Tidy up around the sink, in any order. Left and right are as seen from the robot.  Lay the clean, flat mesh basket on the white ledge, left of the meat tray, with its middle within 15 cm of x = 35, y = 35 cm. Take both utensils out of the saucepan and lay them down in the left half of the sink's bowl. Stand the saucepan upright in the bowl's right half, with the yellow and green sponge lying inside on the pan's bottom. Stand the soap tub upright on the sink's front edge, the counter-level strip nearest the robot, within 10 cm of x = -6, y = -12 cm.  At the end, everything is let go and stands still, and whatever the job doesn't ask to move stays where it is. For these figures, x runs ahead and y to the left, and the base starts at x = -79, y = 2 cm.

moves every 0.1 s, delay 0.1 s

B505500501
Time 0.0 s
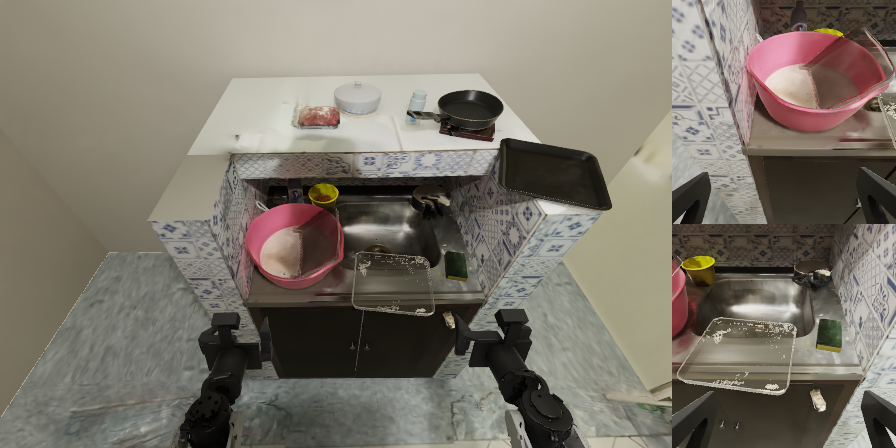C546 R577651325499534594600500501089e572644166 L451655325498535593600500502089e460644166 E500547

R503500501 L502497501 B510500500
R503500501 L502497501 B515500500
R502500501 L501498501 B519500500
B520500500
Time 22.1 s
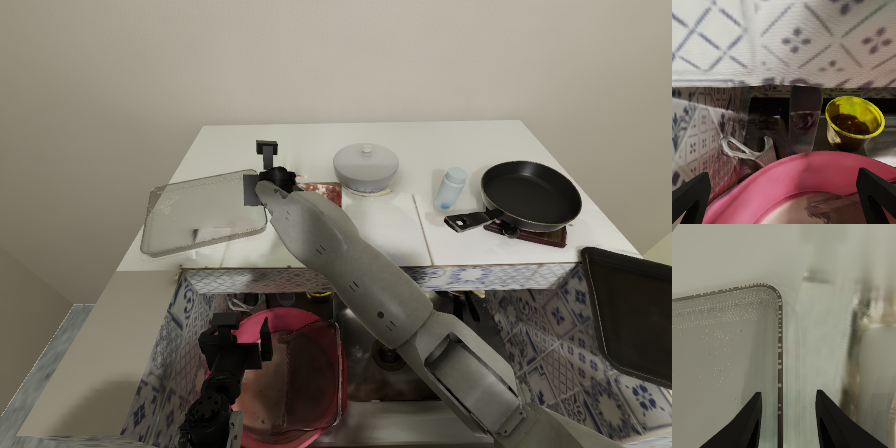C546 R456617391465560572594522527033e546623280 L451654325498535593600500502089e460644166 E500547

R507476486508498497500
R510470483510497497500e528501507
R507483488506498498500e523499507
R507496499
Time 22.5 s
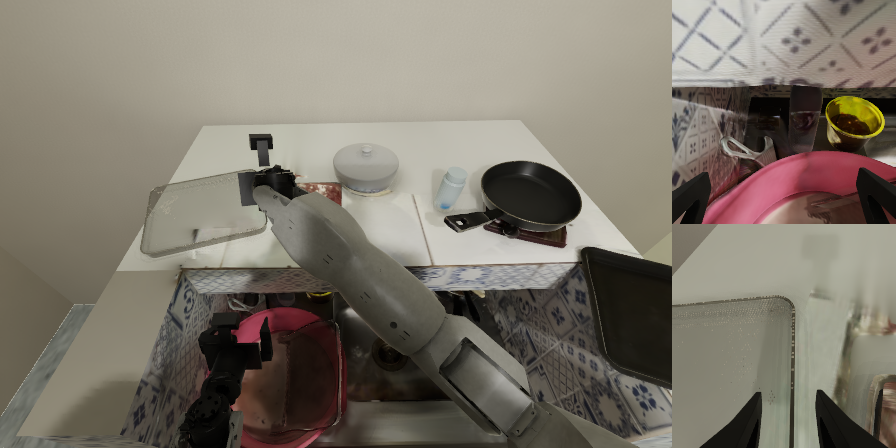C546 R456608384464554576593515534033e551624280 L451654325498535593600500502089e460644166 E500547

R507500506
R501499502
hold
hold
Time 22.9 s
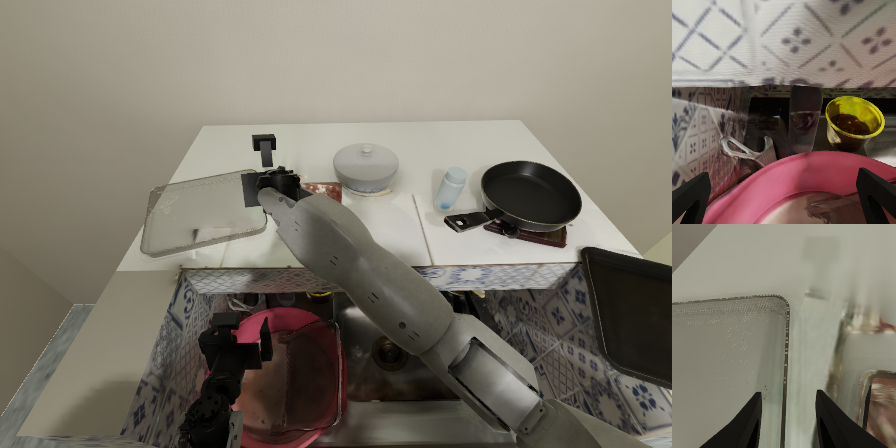C546 R458608384465553577593515533033e555624281 L451654325498535593600500502089e460644166 E500547

R511498492504501501513
R521498483506501503513
R530500478507501504508
R533509476507501503500
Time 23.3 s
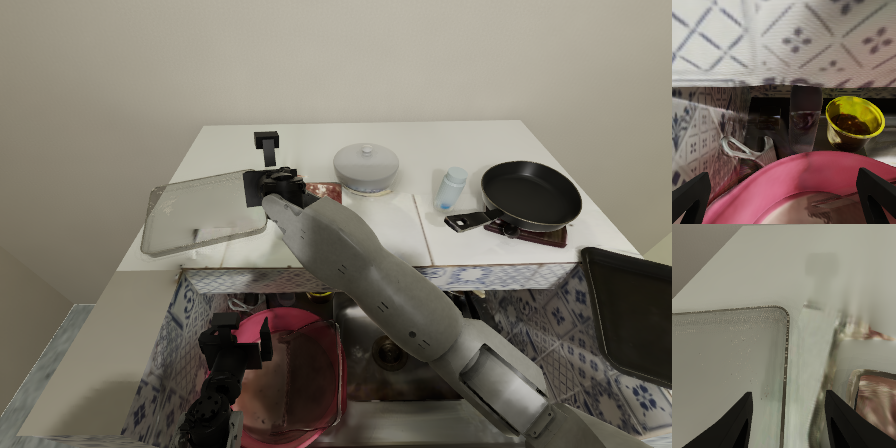C546 R462603380463546581593515533045e559627279 L451654325498535593600500502089e460644166 E500547

R534509477507502503500
R521507485503501502500
R520503485504500502500e513517476
R522500479506500503500e516520470
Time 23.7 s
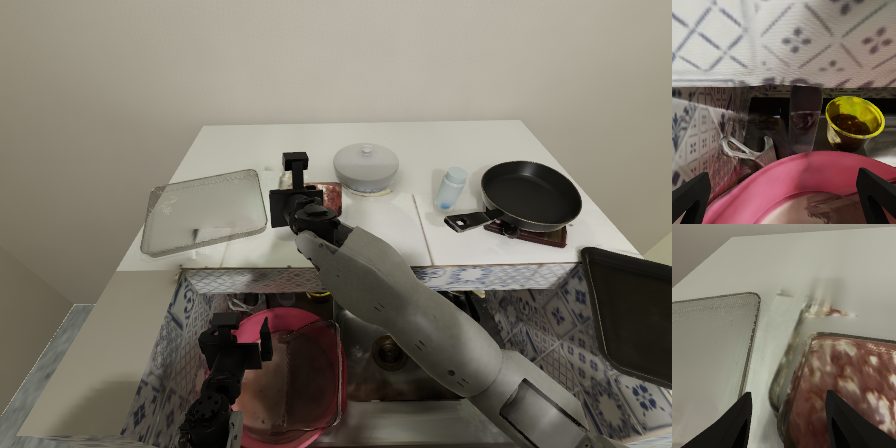C546 R473606373464538585593516532045e572634270 L451654325498535593600500502089e460644166 E500547

R529498475508501504500
R520509483503501502500
R521509485503501501500e515514473
R524502481506501503500e516516466
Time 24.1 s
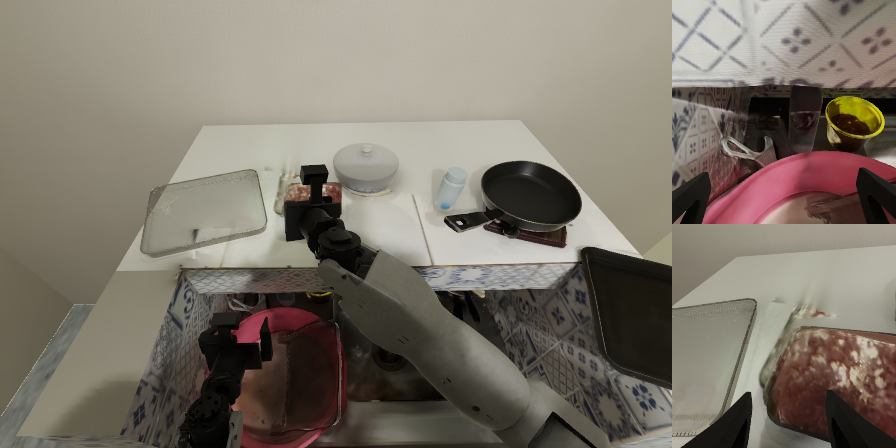C546 R482605366463529588593517533045e580639261 L451654325498535593600500502089e460644166 E500547

R529499474508501505500
R520508482503501502500
R521510484503501501500
R525504481505501502500e518510467
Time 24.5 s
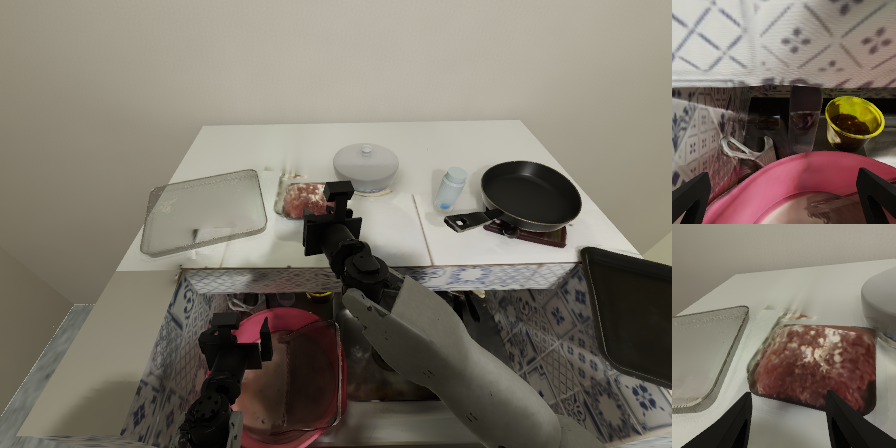C546 R491604359463519591592519533045e587644250 L451654325498535593600500502089e460644166 E500547

R531500476507501503500e523510461
R522506484503502502500
R518513482502501501500
R523509481504502502500
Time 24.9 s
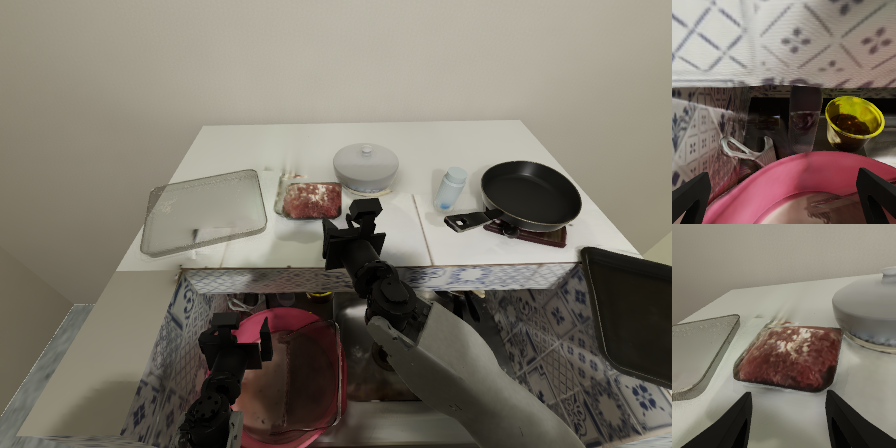C546 R500604352465511593592519533045e595646239 L451654325498535593600500502089e460644166 E500547

R531505478505503502500
R523506486503502500500e516502474
R521511485501502500500e513502471
R524509482502503501500
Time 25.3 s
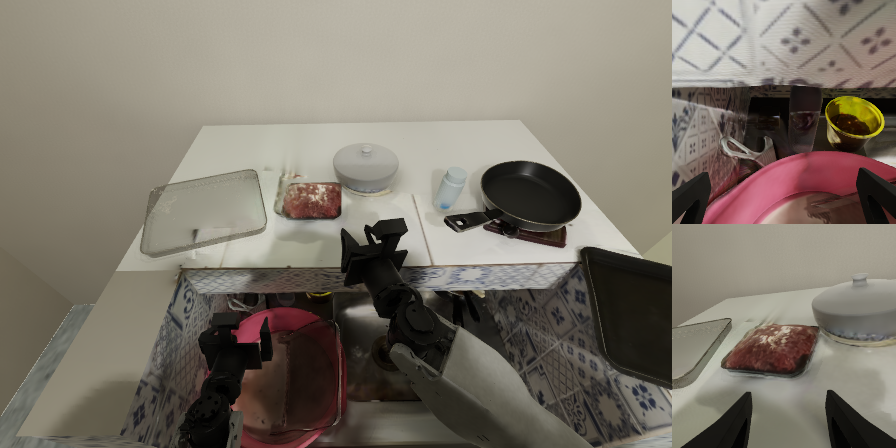C546 R509604345467504594593519532045e603646229 L451654325498535593600500502089e460644166 E500547

R530511478503504501500
R522510485502503500500
R521512487500503499500
R526510485501505500500
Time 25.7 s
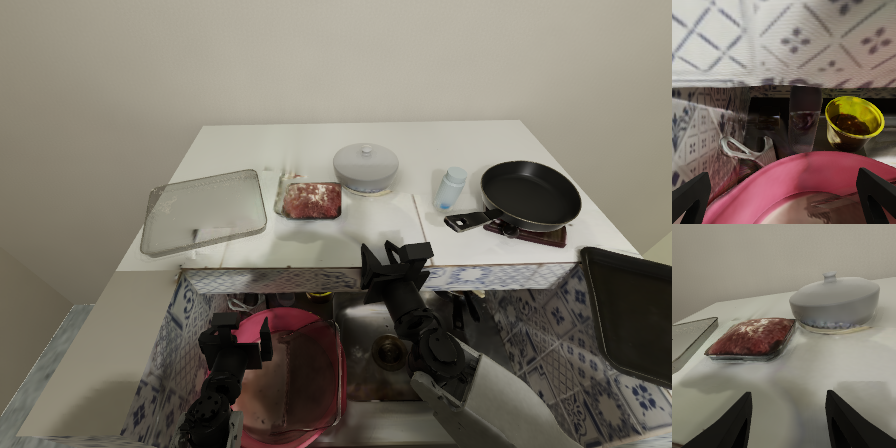C546 R519608339471500596594519528045e610645218 L451654325498535593600500502089e460644166 E500547

R531511481502506500500e515495463
R522511487500504499500e508497471
R518518485498503499500
R522517484498504500500
